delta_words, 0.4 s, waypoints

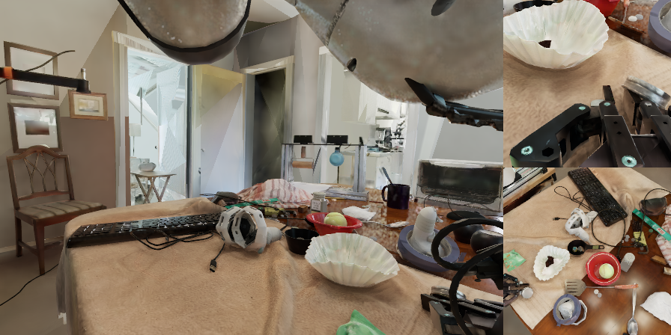R 283 231 352, -13 30 94, 99 0 13, 17. Camera 244, 0 9 100, 100 -2 0

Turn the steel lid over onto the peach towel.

R left 1 up 2 away 1 tipaway 0 open 1
